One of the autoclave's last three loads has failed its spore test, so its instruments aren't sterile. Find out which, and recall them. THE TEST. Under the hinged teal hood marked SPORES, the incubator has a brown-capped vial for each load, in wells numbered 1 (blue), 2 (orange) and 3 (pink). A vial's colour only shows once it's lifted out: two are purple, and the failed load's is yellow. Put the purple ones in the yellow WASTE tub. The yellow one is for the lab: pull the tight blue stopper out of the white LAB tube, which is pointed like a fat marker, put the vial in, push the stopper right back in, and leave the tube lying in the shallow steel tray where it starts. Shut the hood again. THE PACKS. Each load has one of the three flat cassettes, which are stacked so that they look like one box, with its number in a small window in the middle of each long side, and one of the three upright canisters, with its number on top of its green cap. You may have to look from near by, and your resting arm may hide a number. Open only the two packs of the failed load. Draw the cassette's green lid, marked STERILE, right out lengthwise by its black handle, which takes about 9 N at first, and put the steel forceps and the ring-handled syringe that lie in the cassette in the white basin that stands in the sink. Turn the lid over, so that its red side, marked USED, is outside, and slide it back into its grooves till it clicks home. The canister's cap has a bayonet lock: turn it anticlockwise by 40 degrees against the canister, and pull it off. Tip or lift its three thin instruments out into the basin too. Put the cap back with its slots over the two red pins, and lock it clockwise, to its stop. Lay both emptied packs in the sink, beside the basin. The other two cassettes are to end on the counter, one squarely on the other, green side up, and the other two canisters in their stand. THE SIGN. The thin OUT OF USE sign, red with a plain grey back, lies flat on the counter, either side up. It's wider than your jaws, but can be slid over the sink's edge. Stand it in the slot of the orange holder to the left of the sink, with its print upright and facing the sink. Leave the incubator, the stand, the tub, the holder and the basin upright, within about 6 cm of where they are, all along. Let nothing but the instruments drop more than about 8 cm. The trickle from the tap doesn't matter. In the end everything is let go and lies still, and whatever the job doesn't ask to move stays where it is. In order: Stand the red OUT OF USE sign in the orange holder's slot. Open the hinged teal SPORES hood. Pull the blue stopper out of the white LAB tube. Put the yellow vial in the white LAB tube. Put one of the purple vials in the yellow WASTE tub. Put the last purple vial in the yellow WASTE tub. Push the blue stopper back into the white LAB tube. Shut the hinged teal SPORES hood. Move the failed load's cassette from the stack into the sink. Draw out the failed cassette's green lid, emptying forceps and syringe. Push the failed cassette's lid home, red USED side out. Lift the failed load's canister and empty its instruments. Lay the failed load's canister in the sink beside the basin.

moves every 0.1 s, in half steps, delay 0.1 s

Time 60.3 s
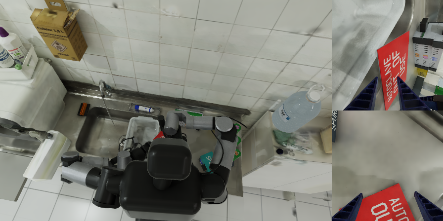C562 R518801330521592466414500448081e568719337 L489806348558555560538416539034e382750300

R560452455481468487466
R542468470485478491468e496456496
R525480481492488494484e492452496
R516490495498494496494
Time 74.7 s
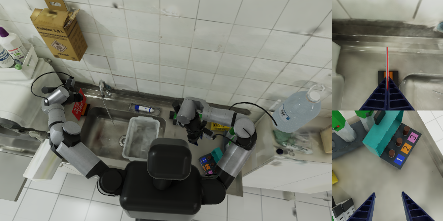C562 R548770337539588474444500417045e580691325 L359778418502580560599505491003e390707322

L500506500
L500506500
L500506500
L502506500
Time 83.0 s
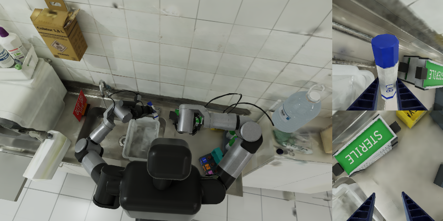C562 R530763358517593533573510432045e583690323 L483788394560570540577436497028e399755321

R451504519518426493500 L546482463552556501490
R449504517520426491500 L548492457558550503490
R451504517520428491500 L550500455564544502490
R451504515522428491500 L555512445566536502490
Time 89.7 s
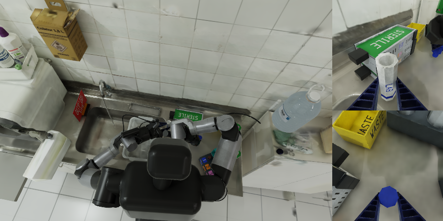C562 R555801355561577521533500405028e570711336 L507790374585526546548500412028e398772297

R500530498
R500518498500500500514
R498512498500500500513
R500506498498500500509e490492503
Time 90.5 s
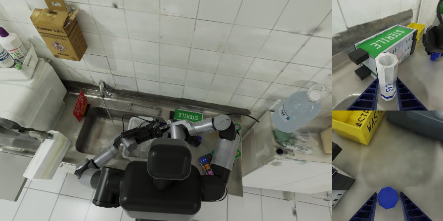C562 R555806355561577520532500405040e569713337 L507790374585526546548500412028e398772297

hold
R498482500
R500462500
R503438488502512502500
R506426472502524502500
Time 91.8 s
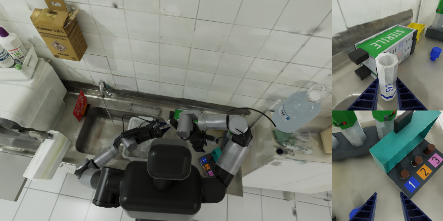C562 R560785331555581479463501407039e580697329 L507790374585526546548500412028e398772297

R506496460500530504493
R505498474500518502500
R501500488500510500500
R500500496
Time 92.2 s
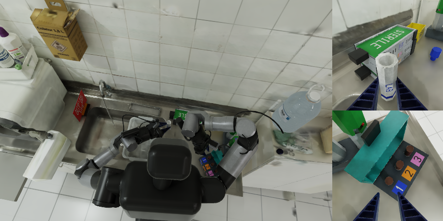C562 R561785325548582470446500416031e585697325 L507790374585526546548500412028e398772297

R500500498
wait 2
R508518494
R514536491
R517542487
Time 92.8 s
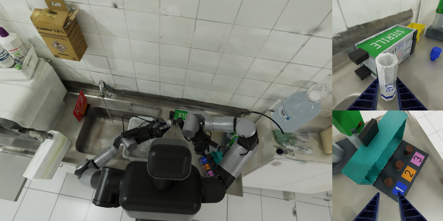C562 R562787324548582469445500416031e586698325 L507790374585526546548500412028e398772297

R519542485
R517534487498500500494
R515524487498500500494
R508512494500500502479
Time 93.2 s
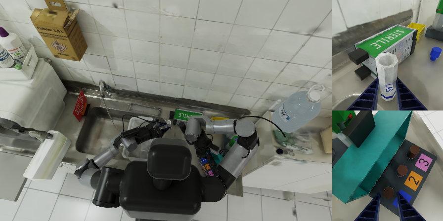C562 R565795322548582468445500416027e587701325 L507790374585526546548500412028e398772297

R504504496500500500481
R500502500500498500491
R500500500500498500491e506510500
R500500500500500500491e506510498
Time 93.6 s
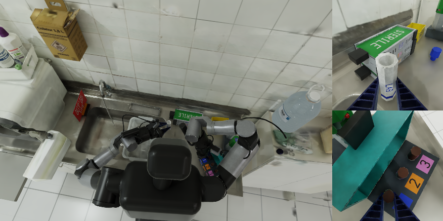C562 R566796321548582468445500416017e588702325 L507790374585526546548500412028e398772297

hold
hold
hold
R500484500
R500468500
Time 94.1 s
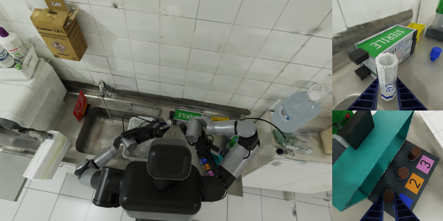C562 R566795321548582468445500417017e589702325 L507790374585526546548500412028e398772297

R500452500
R500444500
R486442501504498506490
R472444502509498512490
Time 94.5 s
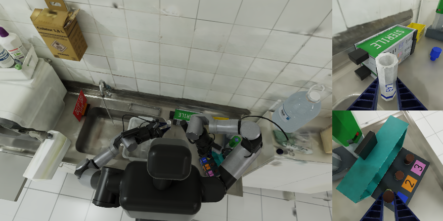C562 R565786321547583468445499417017e590698322 L507790374585526546548500412028e398772297

R474456503509498510490
R480470503506498508490
R490486501
R496494502
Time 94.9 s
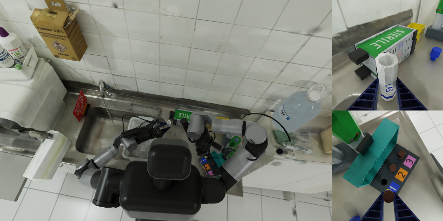C562 R560778321541587473445500416017e592693319 L507790374585526546548500412028e398772297

hold
hold
R491496511500488502490
R481494521500476504490
R462490542505450510490
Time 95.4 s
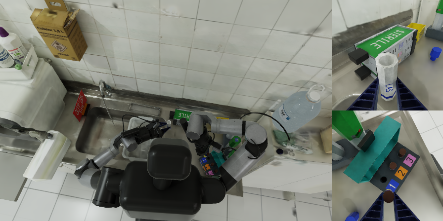C562 R559778322542587475451499413017e591693319 L507790374585526546548500412028e398772297

R447486559505430514490
R438484566505422516490
R436484568505422516490
R436482566507422516490
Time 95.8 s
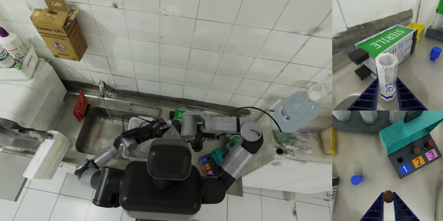C562 R548775334539592498500498400017e585692322 L507790374585526546548500412028e398772297

R434482566507422516490
R436482564507420514490
R437484562507422510490
R441482557510422503490e497520512
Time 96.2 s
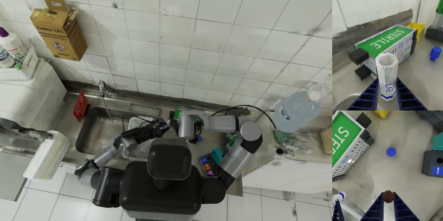C562 R534772348523595522558505418017e584692324 L507790374585526546548500412028e398772297

R441480555512422501490e497522512
R443480551516422497490
R445478551520424495490
R447478547520422493490
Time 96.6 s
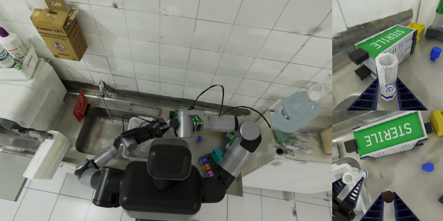C562 R522768360505591541594510466017e584695325 L507790374585526546548500412028e398772297

R447478547520422491490
R452480545518428493490e510526505
R454480543518434495490e512530505
R462486534514452497490
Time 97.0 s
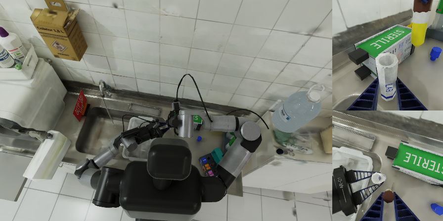C562 R511763369484585550597504525017e585697326 L507790374585526546548500412028e398772297

R467492526510466497490
R471502516504484498490
R474510509
R486508505
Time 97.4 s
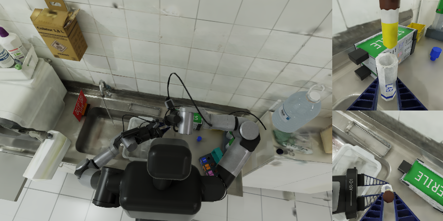C562 R504763373474583550589500545017e584700327 L507790374585526546548500412028e398772297

R498502504
hold
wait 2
R502508502502500500490
R504516500504500502490
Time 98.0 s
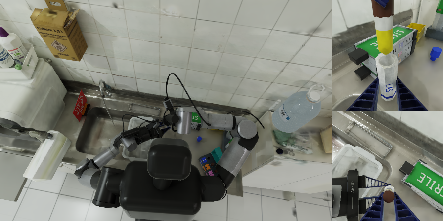C562 R503763374475582551590500544017e583701328 L507790374585526546548500412028e398772297

R502526496
R502526498
R500532498
R500538496
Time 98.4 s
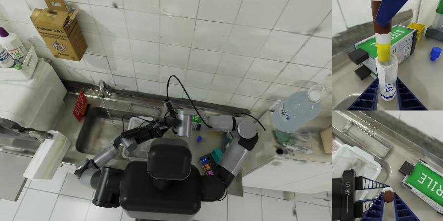C562 R503768374474581552590500544017e584703328 L506790374585526547548500412028e398772297

R502542496 L504496500
R504540496 L506490498
R502520498 L502498500
R502508498
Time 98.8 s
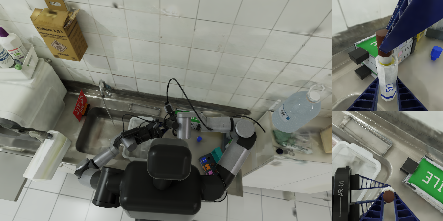C562 R504775374474582552590500544017e584706329 L506790374585526547548500412028e398772297

hold
hold
hold
R500500498500500500514
R500500500500500500514
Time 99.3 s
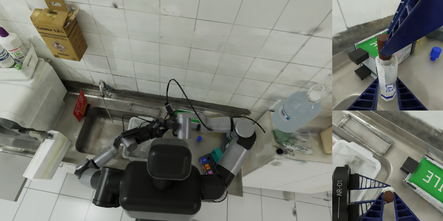C562 R504775374474582552590500545018e584707329 L507790374585526546548500412028e398772297

R500500500500500500511
hold
hold
hold
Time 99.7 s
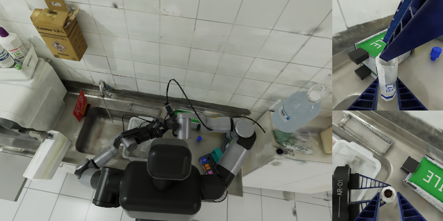C562 R504775374474582552590500545030e584706329 L507790374585526546548500412028e398772297

hold
R504476496
R505454490
R528458470494524498500
R553478449484550497500
R565510438480564495500
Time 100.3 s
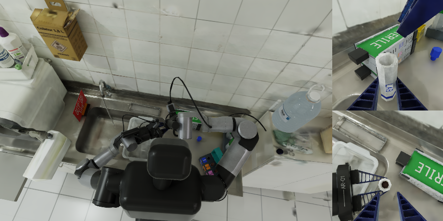C562 R509769369482584551595502531030e584702328 L507790374585526546548500412028e398772297

R571532440478574495500
R574544434476576493500e487516513
R574540436478578493500e494516508
R568534434484578495500
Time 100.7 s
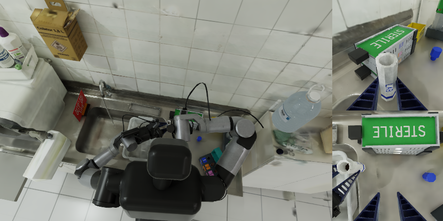C562 R524775356510592538597499475030e581701329 L507790374585526546548500412028e398772297

R569530438489580491500
R566524436495580488500
R564518436499580486500e490484501
R560514436501578482500e488476499
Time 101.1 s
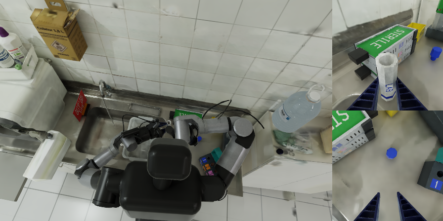C562 R538781343534592518564492423030e581703330 L507790374585526546548500412028e398772297

R561510440505578480500
R559508441507578480500
R559508439507578482500
R559510439505578482500e519484485
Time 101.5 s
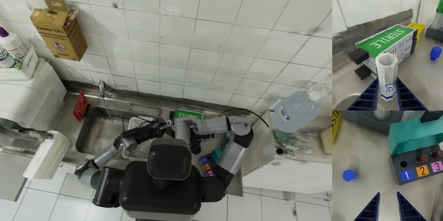C562 R551783330550586496507491401030e580700329 L507790374585526546548500412028e398772297

R557510439503576482500e525480479
R546506455505562486500
R536506464503550488500
R526504470502538492500
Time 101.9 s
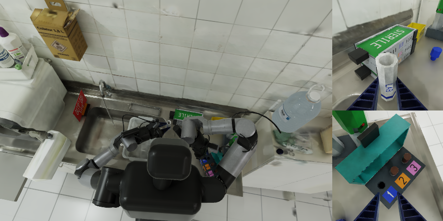C562 R561785319552581473457497410030e585698326 L507790374585526546548500412028e398772297

R519504477502530494500e515490485
R509502487502516496500e506488492
R504500498
hold
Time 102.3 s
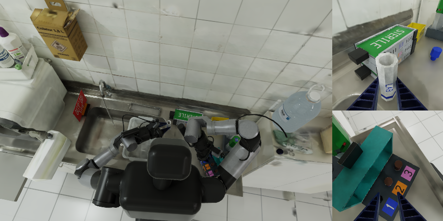C562 R565786315550579465442500418030e588697323 L507790374585526546548500412028e398772297

hold
R506516494
R511530489
R519536483
R521538483
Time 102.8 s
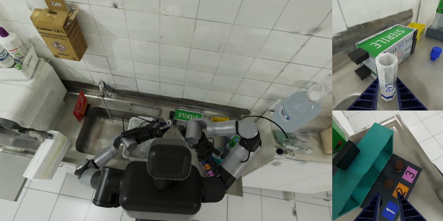C562 R566790314550580466442501418030e589699323 L507790374585526546548500412028e398772297

R517530485498500500495
R513522487498500500495
R508512494500500500479e514518495
R504504496500500500482e512516495
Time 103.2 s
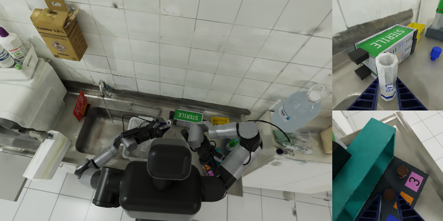C562 R570795312550579465442500418021e591702323 L507790374585526546548500412028e398772297

R500500498500500502491
R500500498498500500491
R500500500498500500491
hold
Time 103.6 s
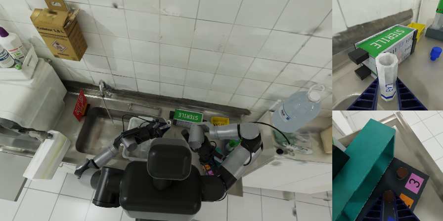C562 R570796311550579465442500418017e592704322 L507790374585526546548500412028e398772297

hold
hold
R500484500
R500466500
R500450500
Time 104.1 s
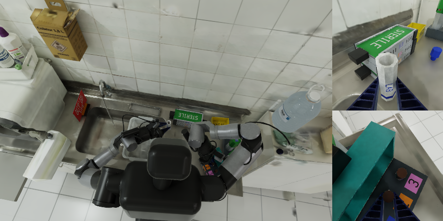C562 R570794311549579464442499419017e593703322 L507790374585526546548500412028e398772297

R498444500
R482444507504498502490
R467446512506498506490
R469460512506498506490
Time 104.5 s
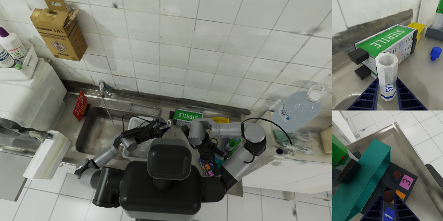C562 R567782312548580465442499419017e593697319 L507790374585526546548500412028e398772297

R477474511e486472497
R488486507e490480499
R498496504
hold
